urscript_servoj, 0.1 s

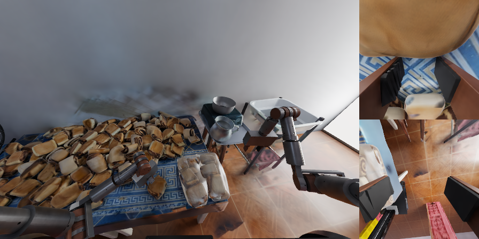R joints -67 61 105 -105 29 131 8, 590 -457 213, 4 0 -100, -3 -100 0, 72. L joints -99 -93 134 -98 -5 105 72, 481 198 27, 1 0 -100, -77 64 -1, 40. Torso joints 562. Base. Camera 150 -1 814, 77 -1 -63, -1 -100 0
servoj([-1.1625, 1.0622, 1.8312, -1.8240, 0.5013, 2.2801, 0.1333]) # right
rq_move(0) # right
servoj([-1.7289, -1.6268, 2.3471, -1.7179, -0.0787, 1.8387, 1.2525]) # left
rq_move(113) # left
set_torso([0.562])
set_base([0.000, 0.000, 0.0000])

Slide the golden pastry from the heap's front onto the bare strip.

servoj([-1.7096, -1.6688, 2.3942, -1.7206, -0.0423, 1.8560, 1.2110]) # left
